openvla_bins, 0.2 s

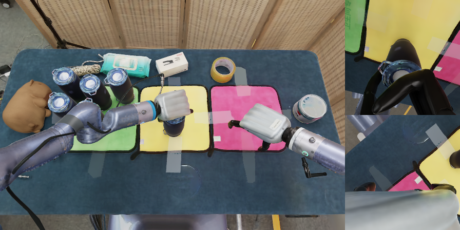R 218 65 655, -16 52 84, -76 -61 23, 93, tips -11 77 136, -19 155 142, -27 81 91, -40 84 74, -56 80 64. L 4 0 746, 4 47 88, 94 -31 12, 74, tips 21 82 132, 34 142 144, 34 79 85, 49 83 74, 61 81 59. Camera 865, 0 -35 -94

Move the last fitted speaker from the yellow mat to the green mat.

128 128 128 128 128 128 246 128 128 128 128 128 128 128 128 128 128 128 128 128 128 128 126 125 119 127 127 125 137 128 128 128 128 128 128 128 128 128 128 128 128 128 128 128
